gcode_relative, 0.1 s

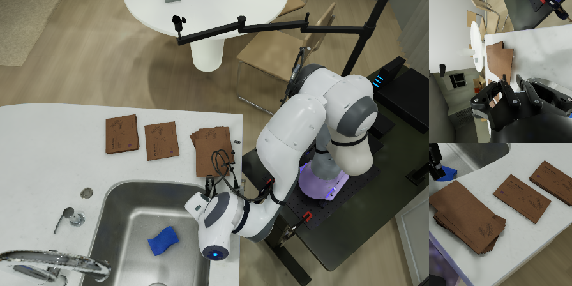R 407 -197 46, -46 -72 -51, 26 44 -86, 33. Camera 681 196 1039, -33 -44 -84, -81 59 1

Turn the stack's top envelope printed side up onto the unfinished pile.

G91 G1 X0.4 Y0.1 Z-0.1 A0.0 B0.0 C0.0 S32.4
